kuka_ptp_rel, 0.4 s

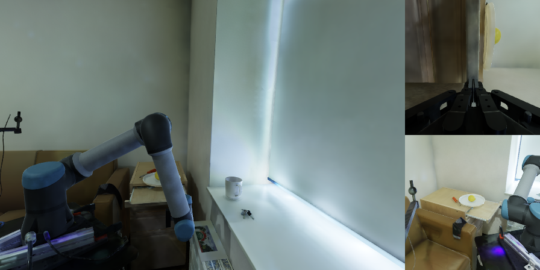R joints -225 -28 101 -73 -6 90, 597 -64 -7, 64 77 0, 0 0 100, 1. Camera -195 -844 549, 79 60 -13, 61 -79 2

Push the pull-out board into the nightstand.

PTP_REL {A1 2.72, A2 0.24, A3 -0.83, A4 0.35, A5 2.72, A6 0.23}
GRIP(0.0)
